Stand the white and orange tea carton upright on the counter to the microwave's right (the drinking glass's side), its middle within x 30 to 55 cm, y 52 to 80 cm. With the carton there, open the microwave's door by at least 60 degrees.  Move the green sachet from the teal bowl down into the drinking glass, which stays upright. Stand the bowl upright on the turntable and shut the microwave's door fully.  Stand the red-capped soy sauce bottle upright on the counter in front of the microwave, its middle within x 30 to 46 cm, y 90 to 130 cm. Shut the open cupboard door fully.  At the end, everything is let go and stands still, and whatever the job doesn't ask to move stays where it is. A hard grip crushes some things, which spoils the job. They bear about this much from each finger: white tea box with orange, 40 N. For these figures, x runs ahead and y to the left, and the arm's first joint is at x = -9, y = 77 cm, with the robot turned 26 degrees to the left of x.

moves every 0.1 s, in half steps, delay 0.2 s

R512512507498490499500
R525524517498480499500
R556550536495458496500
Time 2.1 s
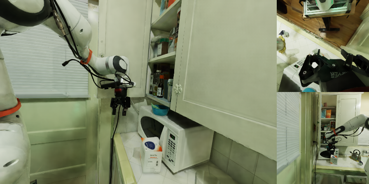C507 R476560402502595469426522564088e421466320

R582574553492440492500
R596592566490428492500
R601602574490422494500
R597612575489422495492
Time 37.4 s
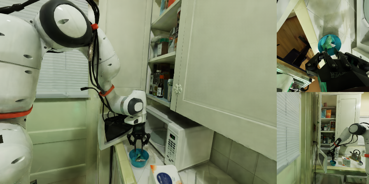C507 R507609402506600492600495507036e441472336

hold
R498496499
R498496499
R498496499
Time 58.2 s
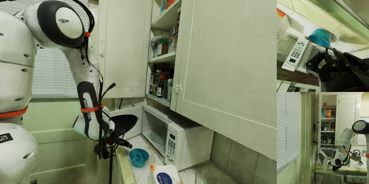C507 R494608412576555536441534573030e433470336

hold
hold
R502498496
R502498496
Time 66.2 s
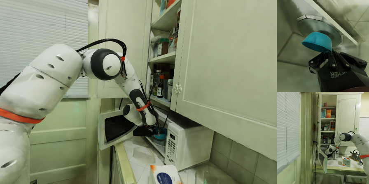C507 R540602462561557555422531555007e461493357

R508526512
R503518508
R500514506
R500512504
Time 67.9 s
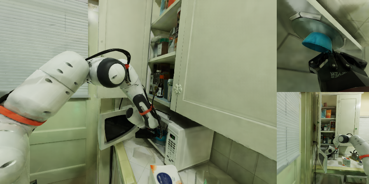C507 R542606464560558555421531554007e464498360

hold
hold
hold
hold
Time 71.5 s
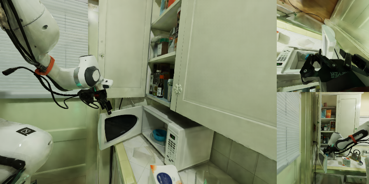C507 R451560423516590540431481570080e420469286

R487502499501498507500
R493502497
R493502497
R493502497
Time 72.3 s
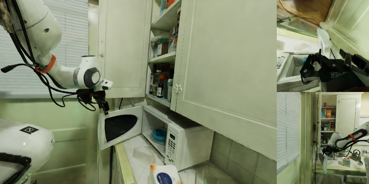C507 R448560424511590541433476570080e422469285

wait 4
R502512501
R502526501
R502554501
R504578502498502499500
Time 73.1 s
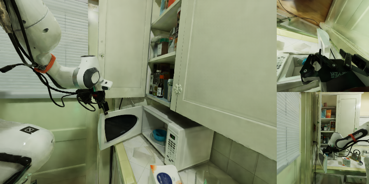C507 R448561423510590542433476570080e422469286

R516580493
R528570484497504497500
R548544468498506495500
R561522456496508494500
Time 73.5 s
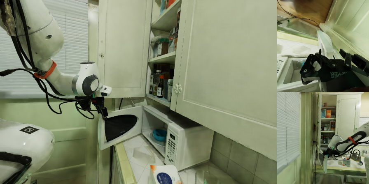C507 R448571422509591541433475570080e422468288

R581506440497510492500
R595496427498512490500
R615494409495516487500
R630494396493518486500
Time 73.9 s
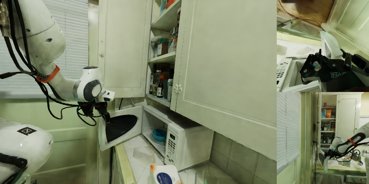C507 R457574416512591540436476573080e421469287

R644494393491520485500
R653494397489522485500
R663494409487522484500
R669494420486524486500
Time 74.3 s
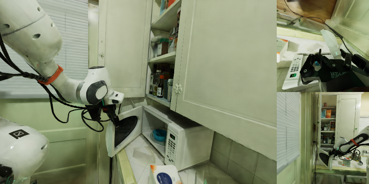C507 R476573403520590538443479579080e417470283

R677494439485524485500
R684496457485524485500
R685500477483522482500
R684504494483520482500
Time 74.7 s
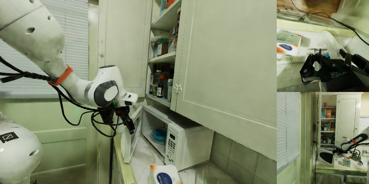C507 R498572392529590532452484586080e415469286

R670506507483518482500
R658508515485518485500
R632508520486516486500
R611508524489514489500
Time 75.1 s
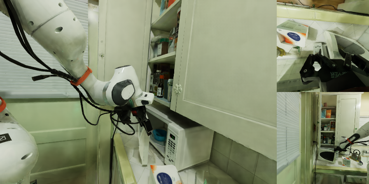C507 R520571390537589525459491591080e421466299

R593508526491514490500
R583506525491512490500
R577504523491512490500
R574504524493512491500
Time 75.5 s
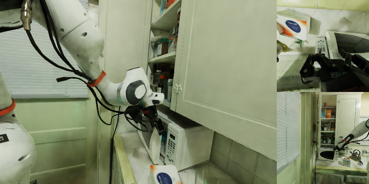C507 R533571393541589520464496593080e428465309

R567504521495510491500
R564502518495510491500
R554502516495508491500
R543502511496508494500
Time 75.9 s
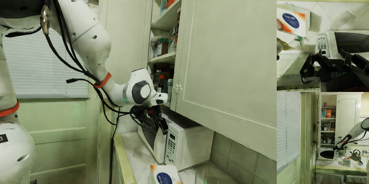C507 R538571394543588518466498594080e431466314

R531504509496506494500
R521504507498504495500
R515506506497504497500
R515506506497504497500
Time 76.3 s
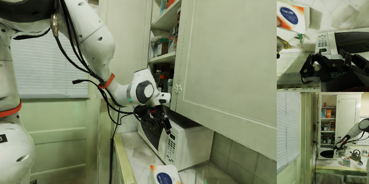C507 R542571395545588517467499595080e433466317

R513506505
R509504504
R506502502
hold
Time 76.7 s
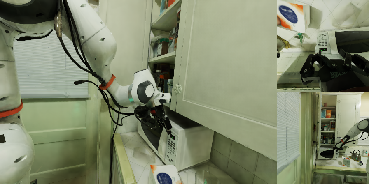C507 R543572396546587515469500595080e433467318

hold
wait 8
R477490493
R456482486
R437462522503498497500
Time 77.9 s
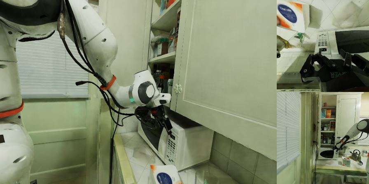C507 R544572396547587515469500595080e433467318

R421448554506494496500
R419436592509492495500
R422432617509490495500
R432428628509490495494
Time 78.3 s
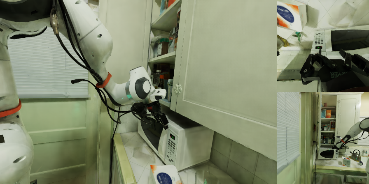C507 R537564404550584520466497594080e430466316

R444424635508490492494
R457412630505490489494
R468406625504490484500
R479396619501490481500
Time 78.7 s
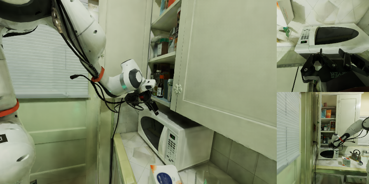C507 R527550425552580529460493591074e427466316

R488388614500490478500
R495382606498490478500
R497380601499490476500
R501408582497494481500
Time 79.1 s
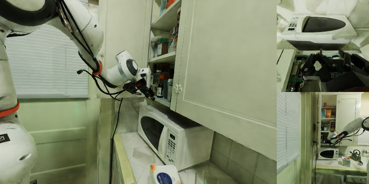C507 R524531441560572536453495588073e427466319

R502436564497496486500
R502476542496498494500
R501500524
R501514513494500500500
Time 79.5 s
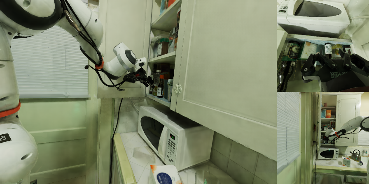C507 R524516451565565539450498586073e428466322

R497518507493500501500
R495516507493500501500
R496516505
R495512507
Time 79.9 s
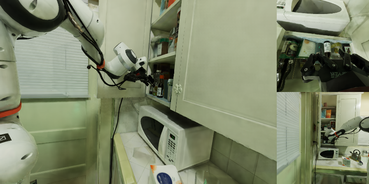C507 R524516452565565539450499586073e428467324

R496510505
R499504502
hold
hold
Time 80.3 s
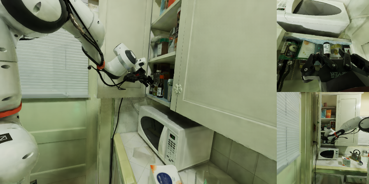C507 R524518453565566537450501586073e429467324

hold
hold
hold
hold
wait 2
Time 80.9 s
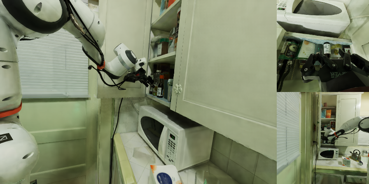C507 R524517453565566537450501586073e429467325

R507502505502504501500
R515504511503506499500
R536508523503512499500
R555512535503518497500
R570516544506522496494
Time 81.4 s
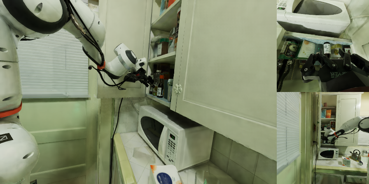C507 R525518453565567536450501587073e430467326

R580516552507524494494
R579514550506520496495
R576508546506516496500
R571502538506512496500
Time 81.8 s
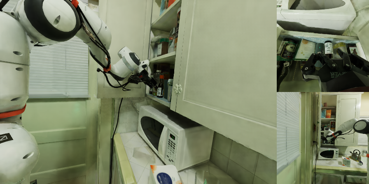C507 R534520458569566531458501591067e434470334

R567498532503508497500
R555496525503506497500
R543498518503504499500
R528500511
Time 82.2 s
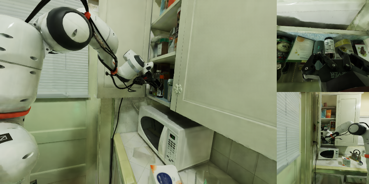C507 R542520463571564529461501592066e439473340

R517500507
R511502505
R508502501
R508504501502502501460
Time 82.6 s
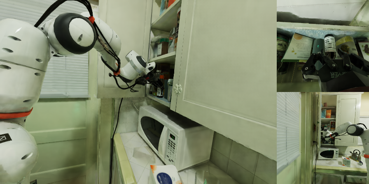C507 R545520464572564529462501593066e441475343

R506504500502502501460
R506504500502502501460
R504502502502502501460
R501502503502500501460
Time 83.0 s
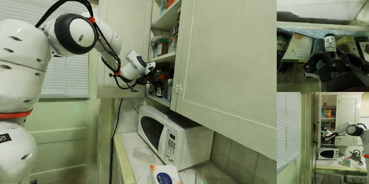C507 R545520464572564529462501593047e441475343

R499502502502500501460
R499502502502500501460
hold
hold
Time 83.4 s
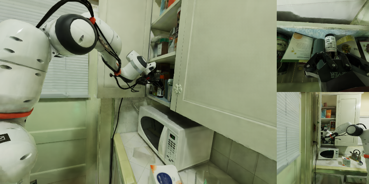C507 R546520464572564529463500593047e441475343

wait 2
R496494500
R492488499
R465482486
R441476471
R407476447
R382474423
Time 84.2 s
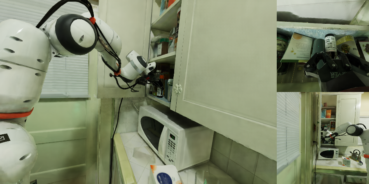C507 R544520465571564529462499593047e440474341

R370474407
R364474399
R387476406
R413478417
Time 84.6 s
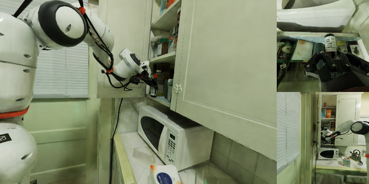C507 R528519459570565530462498592047e433470333

R449480436
R474482453498502495490
R488482467498502495490
R495480476500502494490
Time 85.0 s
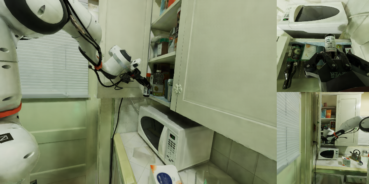C507 R518519452570565529462499593047e427467325

R496478479500502494490
R495478481500502494490
R494478482
R495484485
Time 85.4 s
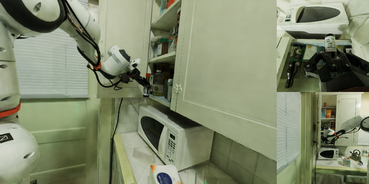C507 R518518451571565529463499593047e426466323

R498492490
R500500496
R503504499
R503504503
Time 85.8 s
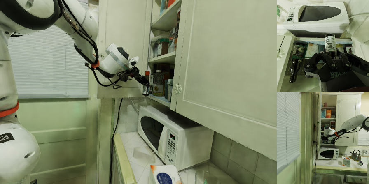C507 R517516448572563529463500593047e425466321

R502502505
R502500505
R501500507
R502500505
R502500505
R502500505
R504500506
R498520504
R496540500
R485586494
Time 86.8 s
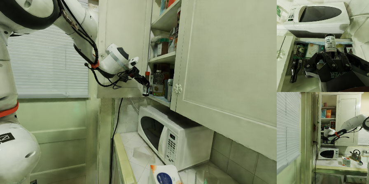C507 R517517448572564528463500593047e425466321

R475628487
R466658484502500501490
R461672480
R462674478
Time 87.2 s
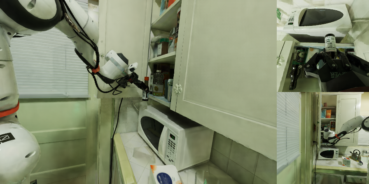C507 R516531447573563526465502594047e426466323

R466670477503500503490
R477668477
R485668479502502505490
R495670481504502506490
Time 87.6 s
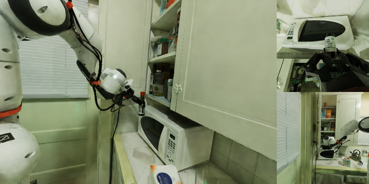C507 R511558444574562525466502594047e429468329

R501672481504504506490
R507672483502504505490
R509674484502504505490
R512656487502504505490
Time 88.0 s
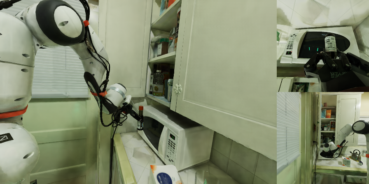C507 R511583440574562524468502595047e435472338

R515636491503506503490
R514598497
R513568501
R507538503
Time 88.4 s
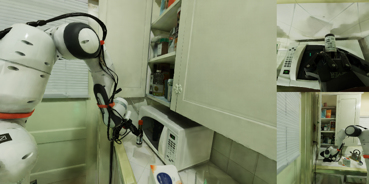C507 R512606438573564523470501595047e442478349

R506520502
R504506500
hold
R500502494
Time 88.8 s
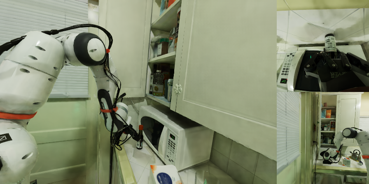C507 R513611439574564523470500595047e444481353

R500502494
R499502493
R499502493
R499502493
R498502495
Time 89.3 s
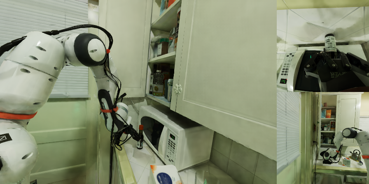C507 R513611439574563523470500596047e445482353

R498502495
R498502495
R498502495
R498502495
